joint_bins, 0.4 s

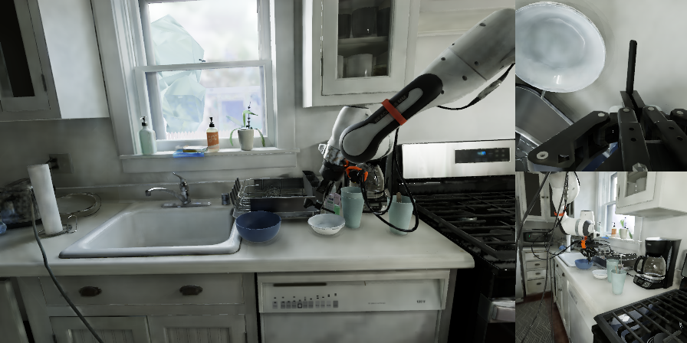R joints -27 25 32 -114 -14 152 -14, 685 71 132, 31 13 -94, -46 89 -3, 5. Camera 45 663 452, 85 -47 -22, -49 -87 -4

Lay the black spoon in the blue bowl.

148 144 121 157 119 117 139 0
